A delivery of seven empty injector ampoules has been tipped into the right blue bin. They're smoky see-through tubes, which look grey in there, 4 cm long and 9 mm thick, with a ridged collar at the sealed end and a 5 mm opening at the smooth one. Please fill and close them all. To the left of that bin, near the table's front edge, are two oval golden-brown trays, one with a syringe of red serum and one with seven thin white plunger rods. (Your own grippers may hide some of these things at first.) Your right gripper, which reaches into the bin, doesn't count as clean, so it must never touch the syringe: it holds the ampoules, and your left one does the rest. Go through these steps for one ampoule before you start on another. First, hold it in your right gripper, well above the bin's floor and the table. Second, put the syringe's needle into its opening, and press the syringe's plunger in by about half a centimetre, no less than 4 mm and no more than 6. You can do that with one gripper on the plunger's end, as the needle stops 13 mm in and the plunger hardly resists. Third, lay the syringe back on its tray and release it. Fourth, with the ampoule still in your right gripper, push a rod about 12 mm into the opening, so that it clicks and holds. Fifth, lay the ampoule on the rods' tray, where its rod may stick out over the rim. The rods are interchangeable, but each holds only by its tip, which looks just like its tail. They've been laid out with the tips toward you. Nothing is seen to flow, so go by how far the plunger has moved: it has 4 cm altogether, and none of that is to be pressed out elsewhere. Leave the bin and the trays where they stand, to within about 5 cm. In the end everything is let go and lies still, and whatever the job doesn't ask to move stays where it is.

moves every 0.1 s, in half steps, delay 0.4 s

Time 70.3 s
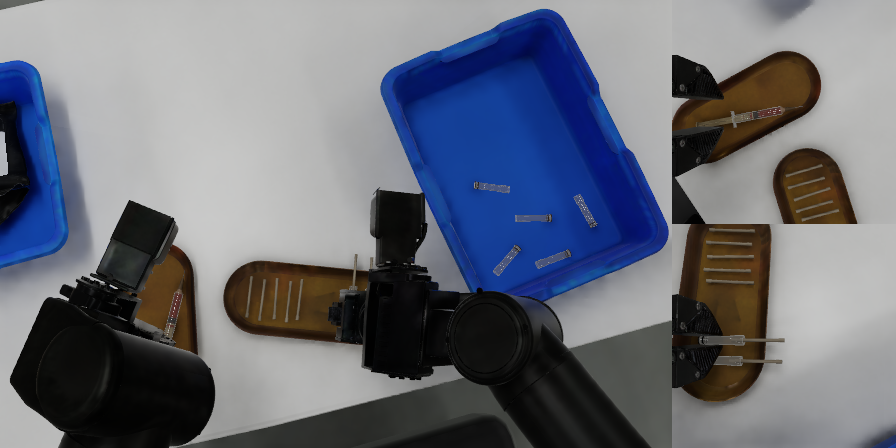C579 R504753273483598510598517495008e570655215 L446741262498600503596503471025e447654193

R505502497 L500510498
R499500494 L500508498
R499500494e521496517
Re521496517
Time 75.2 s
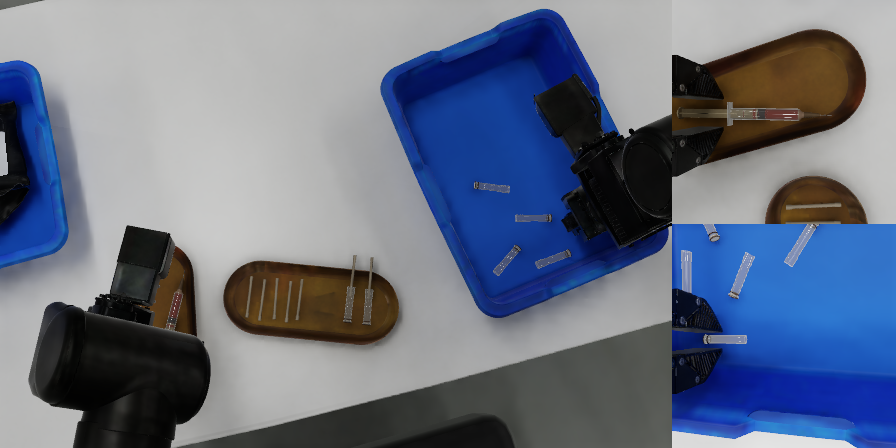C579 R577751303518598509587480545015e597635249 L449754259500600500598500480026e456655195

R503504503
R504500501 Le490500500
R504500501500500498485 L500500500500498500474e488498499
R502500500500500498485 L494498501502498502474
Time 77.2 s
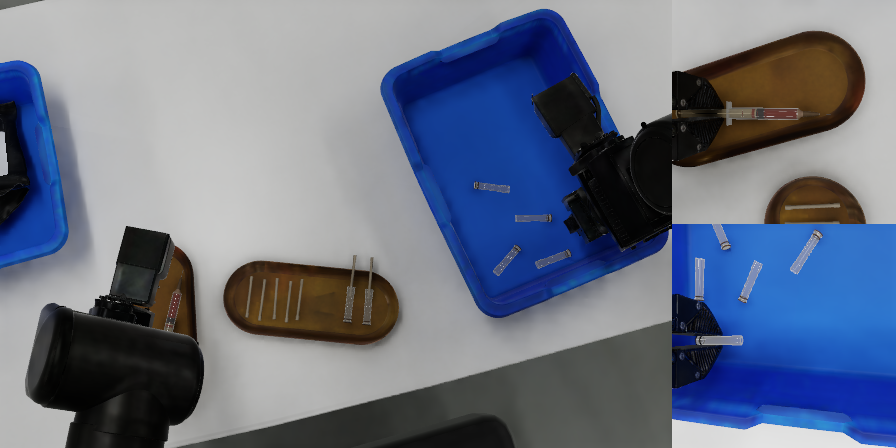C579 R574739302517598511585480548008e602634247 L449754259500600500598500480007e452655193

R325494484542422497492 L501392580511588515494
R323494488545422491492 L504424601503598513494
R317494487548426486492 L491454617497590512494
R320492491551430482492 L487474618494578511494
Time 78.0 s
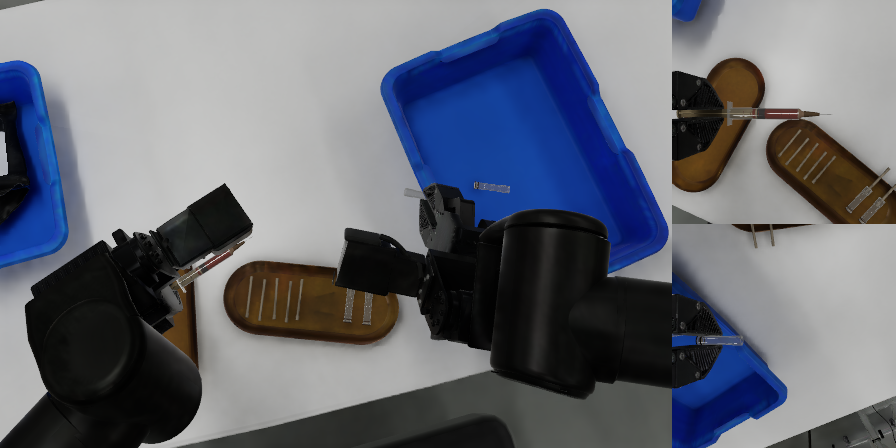C579 R518727302486575565512436576008e592636249 L454728281500600506543505410007e429642206

R467496503514492493492 L516496510
R485496503504496499492 L509498506
R497494505 L503498505
R499494506 L502498502
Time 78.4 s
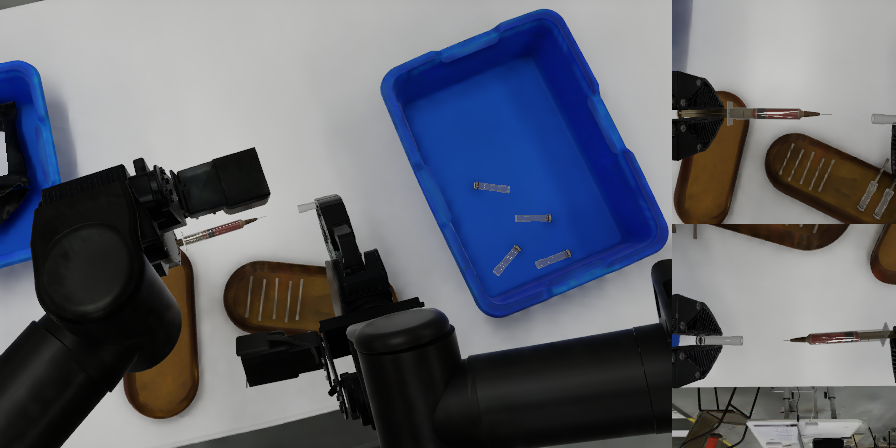C579 R495726302475557578485418555008e574640250 L456726289499600504531504405007e430638215

R499496506 L501498504
R499496506 L501498504
R499496504
hold
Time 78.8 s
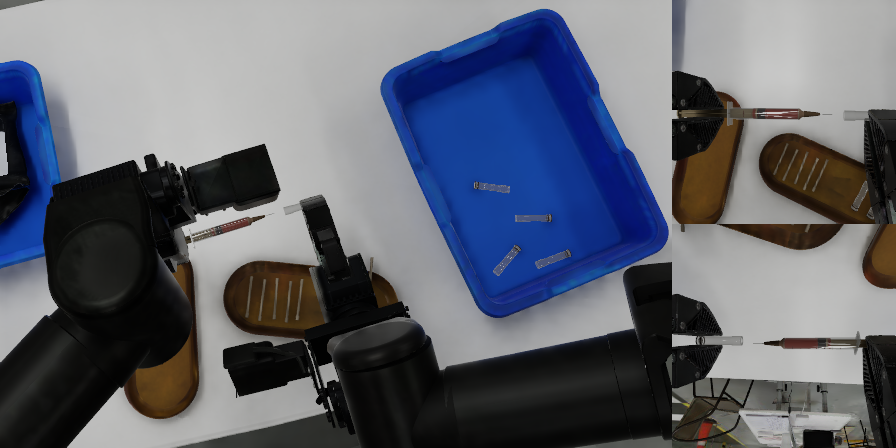C579 R493726301474556579483417554008e571641250 L457726289499600503531504405007e431638216

hold
hold
hold
L506500501
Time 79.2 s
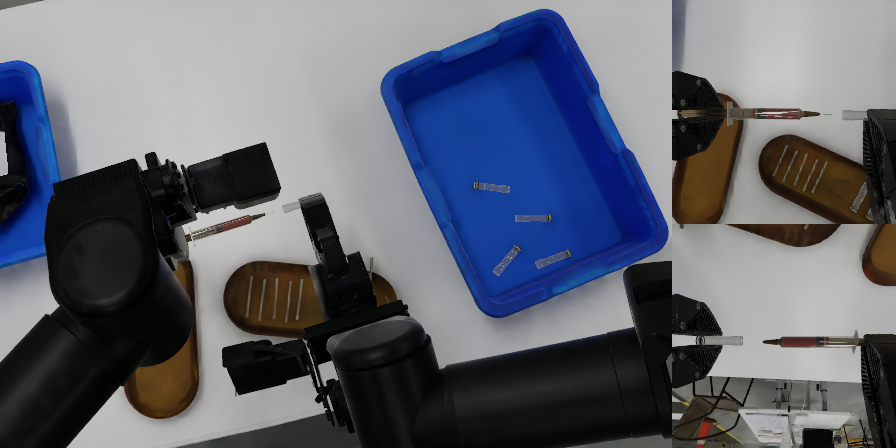C579 R493726302474556579483417553008e571641250 L457726290498600504531504405007e432638216

L512500503
L510500502
L506500501
hold
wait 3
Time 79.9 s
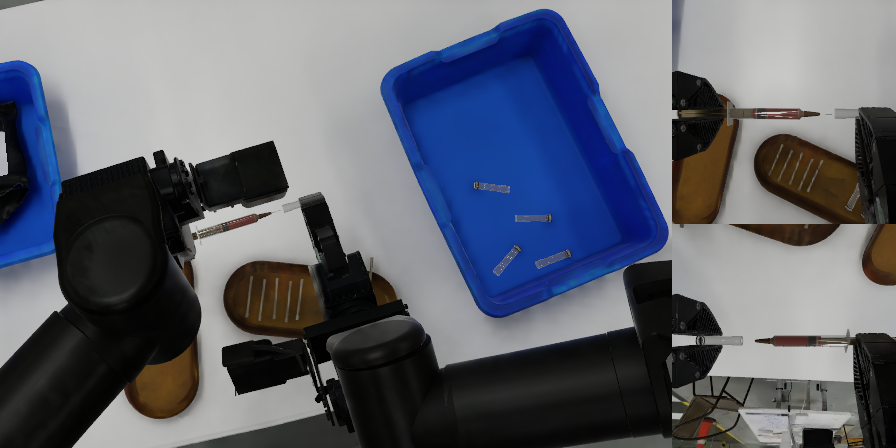C579 R493726302474556579483417553008e571641250 L459726290499600504531504405007e433638217

L502500500
L505500503
L513500505
L517500506
L521500507
L519500506
L517500506
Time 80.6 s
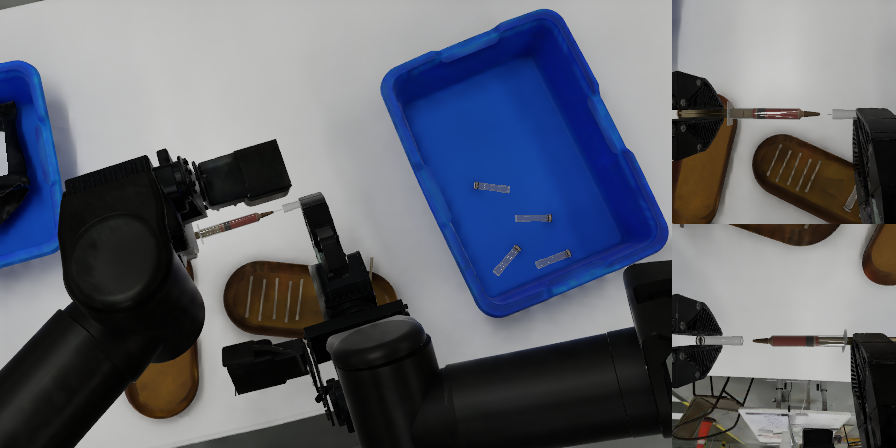C579 R493726302474556579483417553008e571641250 L460726291498600504531504405007e434638217

L513500505
L509500504
L506500501
hold
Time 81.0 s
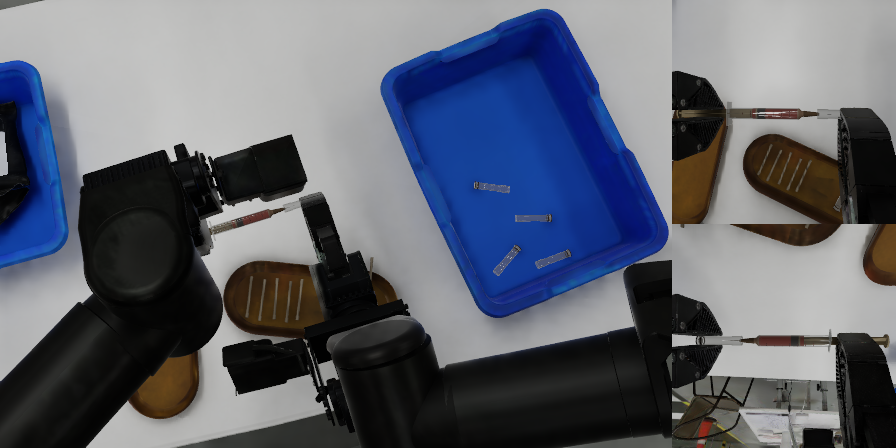C579 R493726302474556579483417553008e571641250 L463726292498600503531504405007e436638219

hold
L496500499
L490500498
L477500493
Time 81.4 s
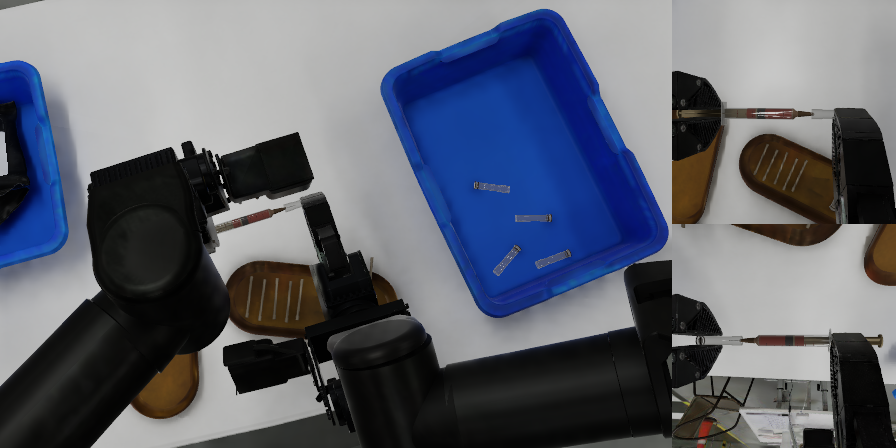C579 R493726302474556579483417553008e571641250 L464726292498600503531504405007e437638219

L468500489
L467500481498492498494
L473502474498482498494
L473508445498452498494
L472514420498428498494
R500502500494504509492 L473548392495410495494
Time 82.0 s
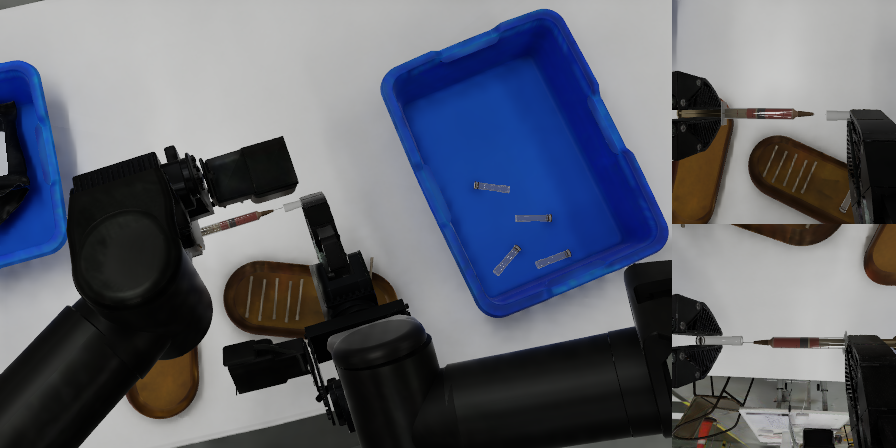C579 R493726302474556579483417553008e571641250 L459726291499600504532504405007e434639216

R502504500488506518492 L471576379495398493494
R516508501469516538492 L482604384493408492494
R525514499453522557492 L494618396494424490494
R533510507440532567492 L505598429493454492494
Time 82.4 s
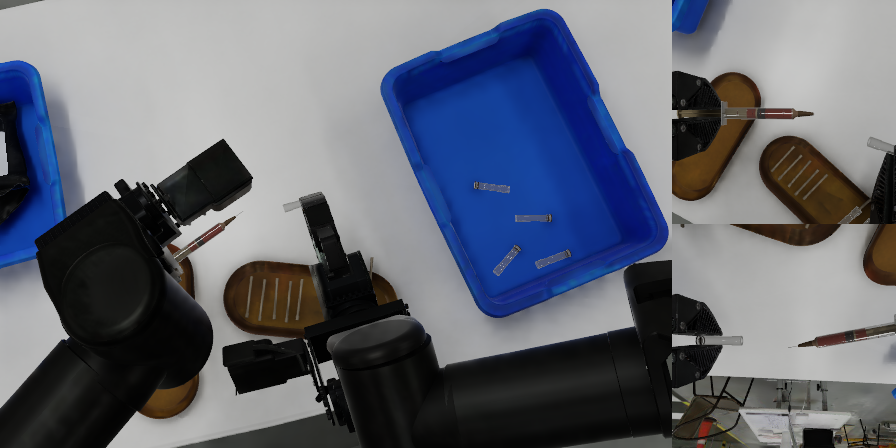C579 R492725302473556578486417554008e573640250 L451728279497600504572505431007e437645207

R541516507432538569492 L512572455495478493494
R537514510426542568492 L511540486499494496494
R543520507423542563492 L504524491
R541520509420542558492e535510461 L502512498
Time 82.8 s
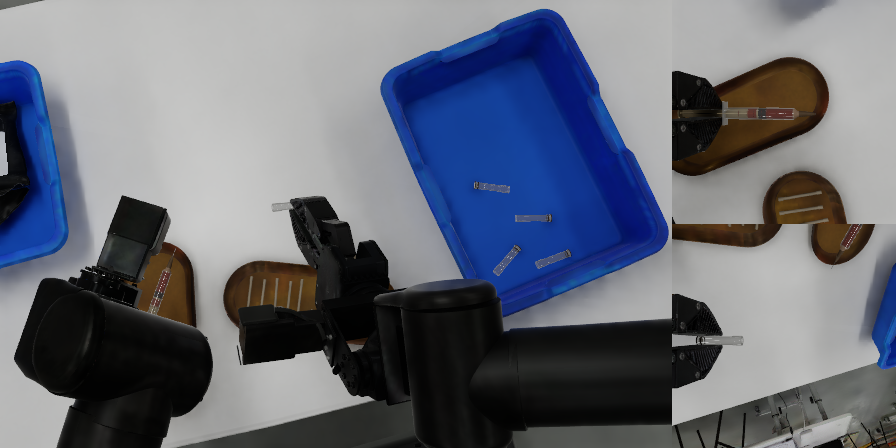C579 R491727300458566563523441577008e586639249 L446748261498600501597502476007e451654196

R540522507415540553492e513514468 L500506500
R532520505416538545492
R524516503422534538492
R515512505445524525492 L500500500500498500521
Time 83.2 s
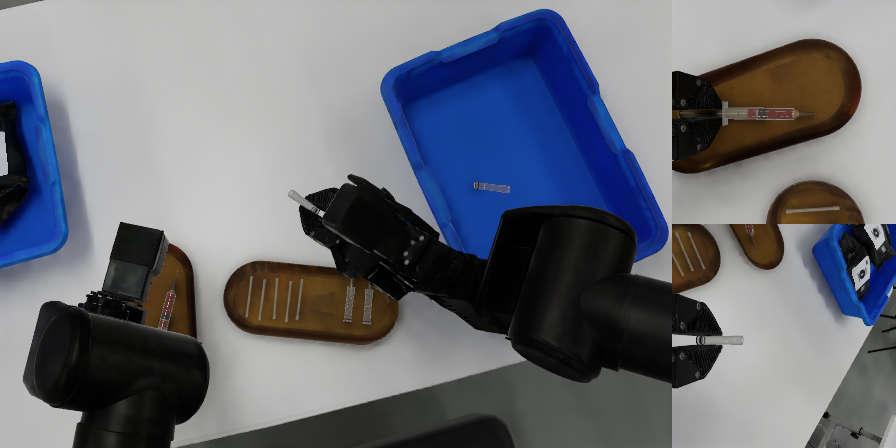C579 R493727300440569540556501583008e598638244 L447753259500600500598500478007e456655195

R514510511466514513492 L500500500500498500520
R505502505484506507492 L502500500500500500518e487498501
R505502505 L500502500500500500507e487498501
L491498502
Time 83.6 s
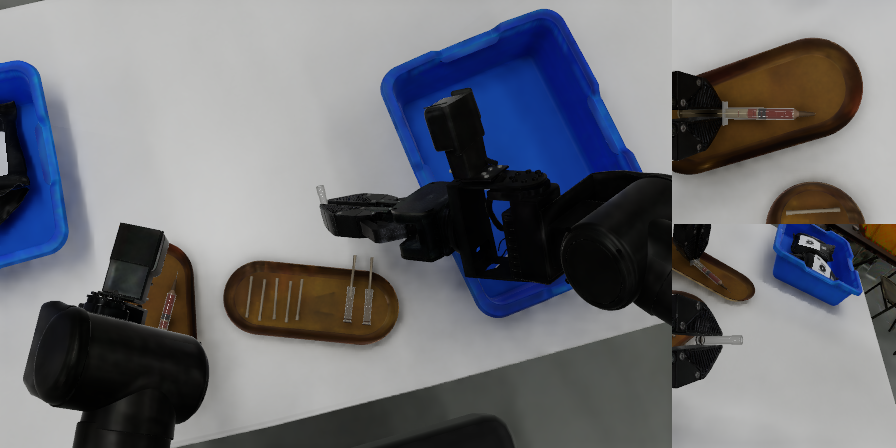C579 R498730300425564516563563546008e597640242 L447753259500600500598500479009e456655195

hold
L504500499
hold
hold
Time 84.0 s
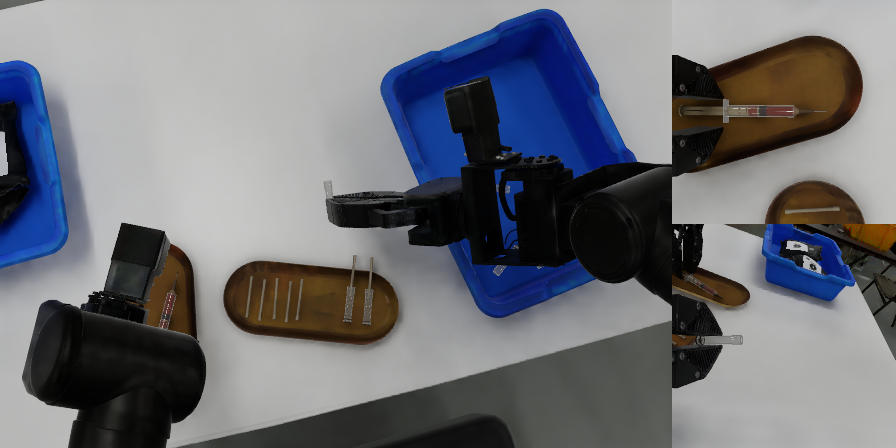C579 R499730301423562514562567540008e595640243 L447753260500600500598500479025e455655195

hold
hold
hold
hold
